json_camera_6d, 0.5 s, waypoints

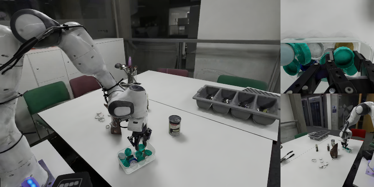R 3 284 798, 5 91 42, 85 -26 46, 39. Camera 636, -6 -91 -42
{"arm": {"position": [0.003, 0.284, 0.798], "rotation": [-0.526, -0.332, 0.783, 0.849, -0.263, 0.459], "gripper": 0.039}}

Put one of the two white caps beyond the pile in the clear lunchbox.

{"arm": {"position": [0.001, 0.282, 0.797], "rotation": [-0.527, -0.332, 0.782, 0.848, -0.263, 0.460], "gripper": 0.054}}
